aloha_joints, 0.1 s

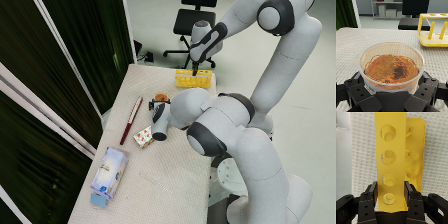R joints -27 5 -8 -148 3 152 87, 362 -501 95, -1 2 -100, -19 98 2, 38. L joints -34 45 -3 -106 -126 135 112, 519 -262 48, 23 -89 -39, -97 -24 -2, 78. Camera 319 378 1002, 12 -51 -85, -97 -24 0
[-0.590, 0.783, -0.060, -1.845, -2.200, 2.356, 1.959, 0.92, -0.469, 0.094, -0.135, -2.582, 0.051, 2.661, 1.517, 0.45]

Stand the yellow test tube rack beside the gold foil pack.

[-0.542, 0.641, -0.050, -1.974, -2.112, 2.310, 1.884, 0.45, -0.429, -0.051, -0.093, -2.661, -0.009, 2.608, 1.591, 0.00]
